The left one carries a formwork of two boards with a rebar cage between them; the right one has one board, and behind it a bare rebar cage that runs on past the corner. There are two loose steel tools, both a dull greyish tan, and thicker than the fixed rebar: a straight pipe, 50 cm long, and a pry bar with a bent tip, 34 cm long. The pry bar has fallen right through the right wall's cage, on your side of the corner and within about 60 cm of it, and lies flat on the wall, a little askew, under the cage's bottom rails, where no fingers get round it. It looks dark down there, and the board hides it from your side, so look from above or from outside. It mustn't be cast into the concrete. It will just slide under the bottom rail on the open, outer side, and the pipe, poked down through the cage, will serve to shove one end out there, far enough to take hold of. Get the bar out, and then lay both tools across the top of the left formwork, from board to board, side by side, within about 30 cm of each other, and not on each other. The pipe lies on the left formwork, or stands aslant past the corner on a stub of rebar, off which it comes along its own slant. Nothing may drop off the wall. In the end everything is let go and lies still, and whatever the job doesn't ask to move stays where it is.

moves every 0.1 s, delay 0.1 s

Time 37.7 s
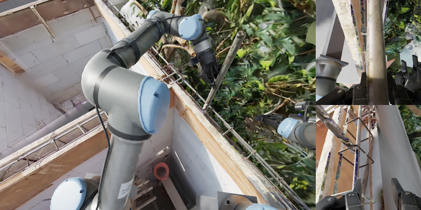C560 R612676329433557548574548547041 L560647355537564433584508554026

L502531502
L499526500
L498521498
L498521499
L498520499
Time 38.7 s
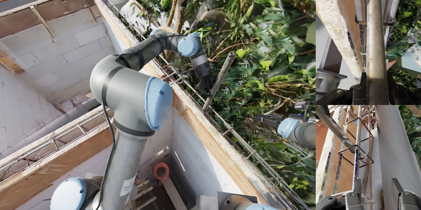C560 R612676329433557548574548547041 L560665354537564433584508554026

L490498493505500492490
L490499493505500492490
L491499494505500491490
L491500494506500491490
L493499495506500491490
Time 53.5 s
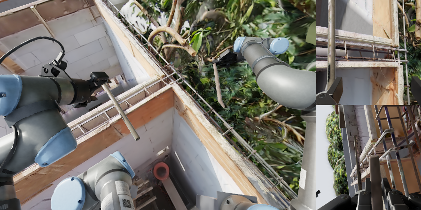C560 R569664415405529492529596499016 L437614336520577560571446545087

R430485489497493498490
R428488490497493498490
R426493490497493498490
R426495490497493499490
R426498491496493499490
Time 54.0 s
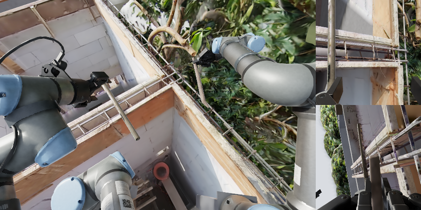C560 R537658410407531480532595498016 L437614336520577560571446545087

R425500491496493499490
R426502491497493498490
R425505491497492498490
R426507492496492498490
R425508493496492499490
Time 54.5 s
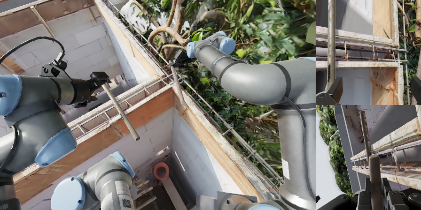C560 R503658406411532468534594497016 L437614336520577560571446545087

R426508492496493498490
R426507492497493499490
R428509493497493498490
R431511494497493497490
R439517495498494495490
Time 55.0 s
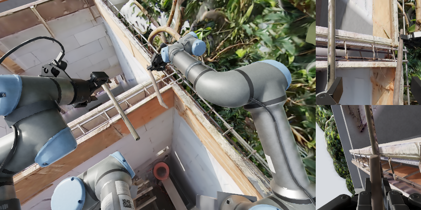C560 R470661403416532456537593497016 L437614336520577560571446545087

R445521495499495494490
R455526497501497493490
R461527499502498492490
R470529500503499491490
R473530501503499491490
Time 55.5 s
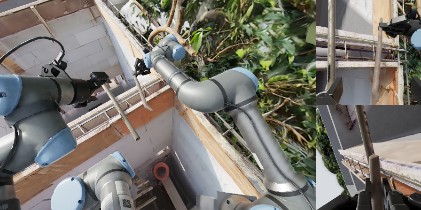C560 R448671402423541451547588500016 L437614336520577560571446545087

R479527500503499492490
R482523500503499493490
R488515500502499496490
R491511500501500497490
R496506500
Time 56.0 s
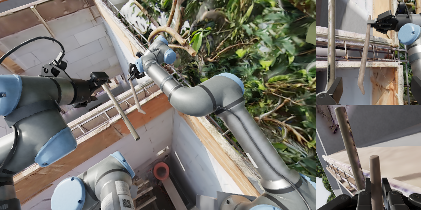C560 R439680402429551452556583504016 L437614336520577560571446545087

R498504500
R500502500
hold
R500502500
R500502500
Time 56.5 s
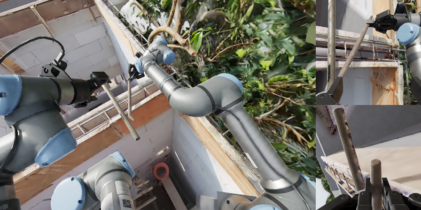C560 R439681402429552452557582504016 L437614336520577560571446545087

hold
hold
hold
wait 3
R499501500501499501490
R499503499501498502490
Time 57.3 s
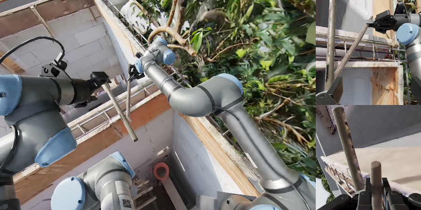C560 R439682402429552452557582504016 L437614336520577560571446545087

R497507498503497503490
R496510496505496504490
R489512494507495503490
R484513492507495502490
R480512491507497500490
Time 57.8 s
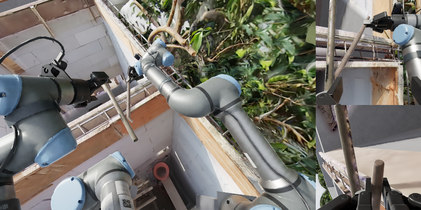C560 R436685401429551452552584513016 L437614336520577560571446545087

R480511491506498499490
R481510491506499498490
R481506493507499499490
R483507492507499499490
R483505492507499499490
